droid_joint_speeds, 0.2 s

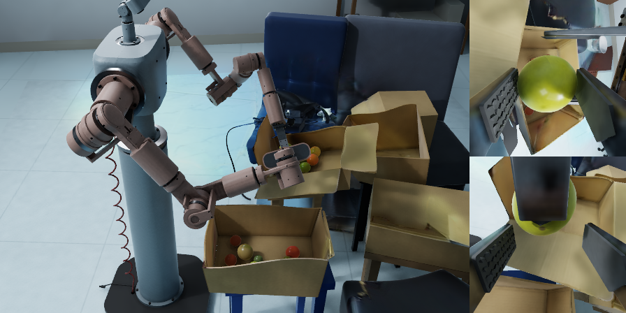R joints -49 85 81 -72 63 94 -87, 526 -50 366, 6 80 -59, 94 15 30, 65. L joints -130 -101 142 -99 -26 87 -70, 512 -21 387, 32 -58 -75, -7 -80 59, 50. Camera 488 -1562 1400, -8 82 -56, 100 10 0

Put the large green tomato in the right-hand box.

[-0.01, 0.03, -0.02, -0.03, -0.02, -0.01, 0.03, 0.21, 0.00, 0.00, 0.00, 0.00, 0.00, 0.00, 0.00, 0.42]
